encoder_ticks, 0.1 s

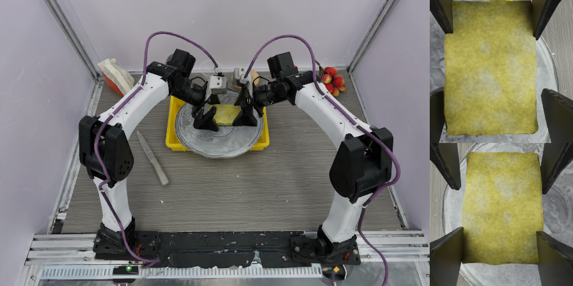R joints 22 108 96 -43 -54 -49, 370 -25 201, 0 88 -48, 100 -1 -1, 66. L joints -22 113 104 -57 52 56, 368 32 189, -6 -83 -56, -100 3 6, 84. Camera -115 2 853, 50 5 -87, 5 -100 -3
2294,3282,3142,1555,1431,1487,66,1799,3337,3232,1405,2640,2685,84

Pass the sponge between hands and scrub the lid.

2294,3282,3142,1555,1431,1487,23,1803,3312,3219,1418,2622,2684,84
